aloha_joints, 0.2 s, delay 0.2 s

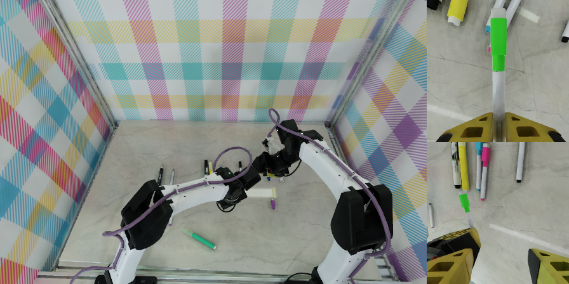R joints 13 103 87 -60 -28 12, 356 -143 159, 9 50 -86, 10 -87 -49, 43. L joints -55 120 93 -50 -16 -78, 298 -34 68, 33 -1 -94, 40 -90 15, 8. Camera -80 4 868, 63 3 -77, 3 -100 -2
[-0.954, 2.094, 1.620, -0.875, -0.276, -1.362, 0.09, 0.233, 1.796, 1.519, -1.055, -0.487, 0.210, 0.46]

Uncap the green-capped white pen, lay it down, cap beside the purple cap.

[-0.707, 1.488, 0.860, -0.163, 0.197, -0.951, 0.00, 0.472, 1.881, 1.525, -0.787, -0.635, 0.589, 0.46]
